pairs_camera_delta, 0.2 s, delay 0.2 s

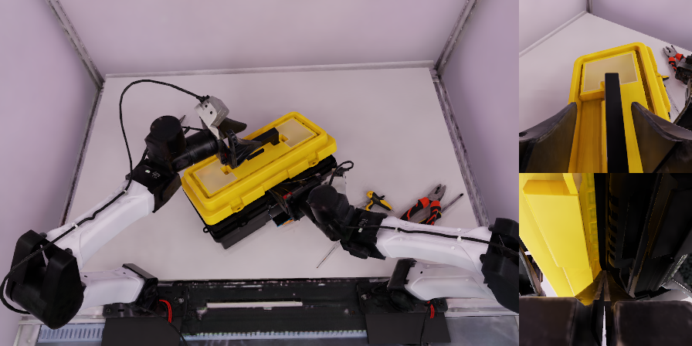R 33 32 879, -51 -51 69, 23 70 68, 0. L -23 -86 845, 85 -45 28, 53 69 -50, 57. Camera 956, -4 -51 -86

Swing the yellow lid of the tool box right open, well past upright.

L: position x=-19 y=+13 z=-10 rotation rx=-4.2 ry=-4.8 rz=+2.5 grip=+8
